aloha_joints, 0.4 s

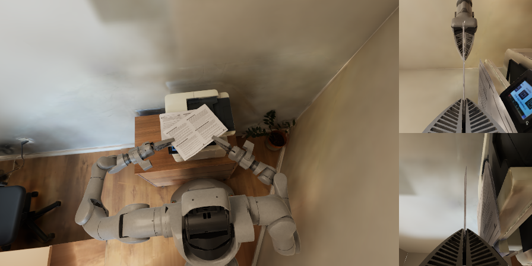R joints -86 -16 18 -112 99 -57 17, 394 -92 382, 67 74 1, 1 0 -100, 1. L joints 53 58 16 -80 80 -62 53, 405 139 382, 31 -95 0, -1 0 -100, 1. Camera -5 8 1465, 38 -2 -93, -10 -100 -2
[0.919, 1.016, 0.287, -1.395, 1.394, -1.086, 0.922, 0.01, -1.495, -0.285, 0.320, -1.951, 1.735, -0.992, 0.302, 0.01]

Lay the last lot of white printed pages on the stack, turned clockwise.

[0.977, 1.034, 0.252, -1.421, 1.366, -1.064, 0.912, 0.35, -1.498, -0.283, 0.319, -1.951, 1.733, -0.989, 0.304, 0.00]
